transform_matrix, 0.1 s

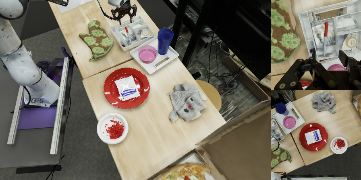R 501 308 152, 3 2 -100, 98 20 3, 60. Camera 504 -529 915, 3 45 -89, 100 -7 -1
matrix: -0.199 0.980 0.026 0.501 0.980 0.199 0.016 0.308 0.010 0.029 -1.000 0.152; gripper: 0.060

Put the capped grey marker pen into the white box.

matrix: -0.191 0.982 0.003 0.488 0.982 0.191 0.002 0.301 0.001 0.003 -1.000 0.158
